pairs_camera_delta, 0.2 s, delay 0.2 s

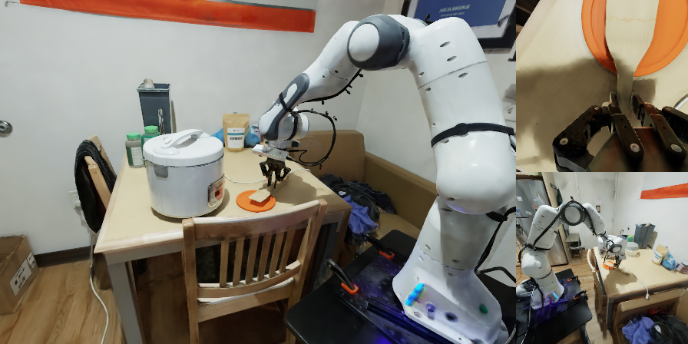R 62 53 1065, -9 93 36, -86 -25 43, 23. Camera 521, 6 -91 -41

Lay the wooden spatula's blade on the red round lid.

position x=-7 y=+8 z=+12 rotation rx=+0.9 ry=+1.8 rz=+0.5 grip=-23
